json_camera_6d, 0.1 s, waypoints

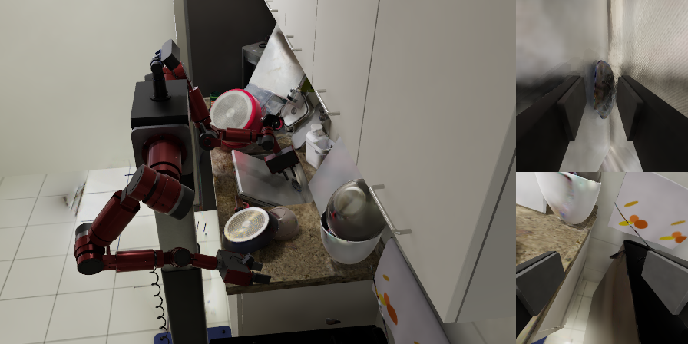R 13 331 1600, 91 25 34, 27 28 -92, 77. L 160 17 2406, 42 73 54, 90 -40 -17, 30. Camera 1459, 0 -83 -56
{"right": {"position": [0.013, 0.331, 1.600], "rotation": [0.323, -0.927, -0.189, 0.272, 0.282, -0.920], "gripper": 0.077}, "left": {"position": [0.160, 0.017, 2.406], "rotation": [-0.092, -0.562, 0.822, 0.903, -0.395, -0.169], "gripper": 0.030}}

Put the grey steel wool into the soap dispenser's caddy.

{"right": {"position": [0.013, 0.331, 1.600], "rotation": [0.322, -0.927, -0.189, 0.272, 0.282, -0.920], "gripper": 0.077}, "left": {"position": [0.161, 0.018, 2.406], "rotation": [-0.106, -0.564, 0.819, 0.898, -0.408, -0.164], "gripper": 0.029}}
